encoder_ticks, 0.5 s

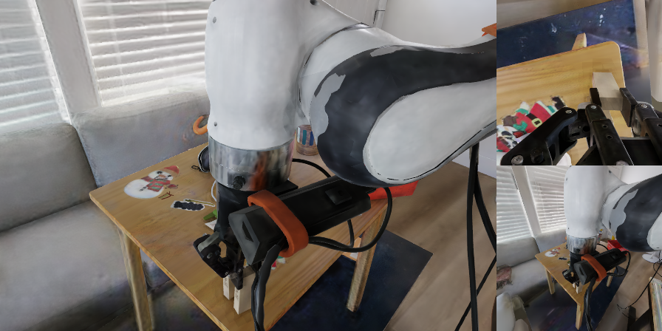R joints 12 8 24 -105 -5 114 61, 497 341 88, 2 0 -100, 38 92 1, 25. Camera 328 586 445, 48 -70 -52, -82 -57 1
2189,2141,2317,854,1996,3340,2747,25

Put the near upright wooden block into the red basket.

2188,2128,2318,889,2009,3281,2739,0
